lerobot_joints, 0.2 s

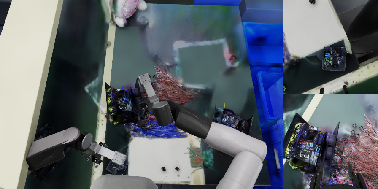R joints 70 38 -84 -103 116 36 -55, 498 -41 171, 51 22 -83, 39 -92 -1, 53. L joints -56 66 79 -131 1 39 -70, 248 142 122, -4 -21 -98, -93 36 -3, 44. Camera 77 -15 1195, 40 -1 -92, 2 -100 2
{"right_j1.pos": 70.4, "right_j2.pos": 38.2, "right_j3.pos": -84.1, "right_j4.pos": -102.8, "right_j5.pos": 116.1, "right_j6.pos": 36.2, "right_j7.pos": -55.4, "right_grip.pos": 76, "left_j1.pos": -56.0, "left_j2.pos": 66.2, "left_j3.pos": 78.6, "left_j4.pos": -130.7, "left_j5.pos": 1.3, "left_j6.pos": 39.5, "left_j7.pos": -69.7, "left_grip.pos": 62}

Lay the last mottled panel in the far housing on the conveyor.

{"right_j1.pos": 70.8, "right_j2.pos": 40.3, "right_j3.pos": -83.9, "right_j4.pos": -104.1, "right_j5.pos": 115.8, "right_j6.pos": 37.5, "right_j7.pos": -53.9, "right_grip.pos": 77, "left_j1.pos": -57.5, "left_j2.pos": 61.7, "left_j3.pos": 81.7, "left_j4.pos": -130.4, "left_j5.pos": 1.1, "left_j6.pos": 44.9, "left_j7.pos": -68.4, "left_grip.pos": 62}
